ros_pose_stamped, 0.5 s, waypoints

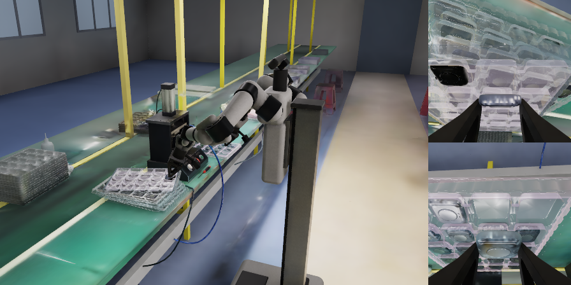R 376 -444 64, 41 -3 -91, 6 100 0, 38. L 421 199 132, 37 14 -92, -36 93 0, 38. Camera -353 1619 867, 35 -87 -34, -93 -37 0
right_pose: {position: {x: 0.3764, y: -0.4438, z: 0.0645}, orientation: {x: 0.031, y: 0.977, z: -0.007, w: 0.210}}
right_gripper: {position: 0.0383}
left_pose: {position: {x: 0.4210, y: 0.1986, z: 0.1322}, orientation: {x: -0.182, y: 0.962, z: 0.036, w: 0.198}}
left_gripper: {position: 0.0380}

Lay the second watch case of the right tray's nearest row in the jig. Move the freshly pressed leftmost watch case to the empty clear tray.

right_pose: {position: {x: 0.3745, y: -0.4223, z: 0.0719}, orientation: {x: 0.027, y: 0.974, z: -0.005, w: 0.223}}
right_gripper: {position: 0.0321}
left_pose: {position: {x: 0.4210, y: 0.1951, z: 0.1207}, orientation: {x: -0.168, y: 0.969, z: 0.032, w: 0.177}}
left_gripper: {position: 0.0318}
